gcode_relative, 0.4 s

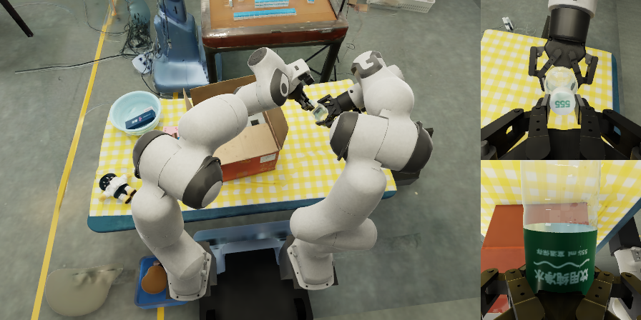R 480 -321 264, -6 77 -64, -100 -7 0, 45. L 473 -263 369, 4 -64 -77, -98 -18 10, 30. Camera -194 36 1192, 48 -2 -88, -8 -100 -1

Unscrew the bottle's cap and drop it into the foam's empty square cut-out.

T1 G91 G1 X0.5 Y0.7 Z-0.1 A-0.1 B-0.1 C0.1 S5.3
T2 G91 G1 X-0.4 Y5.7 Z6.7 A4.6 B23.6 C30.4 S0.0
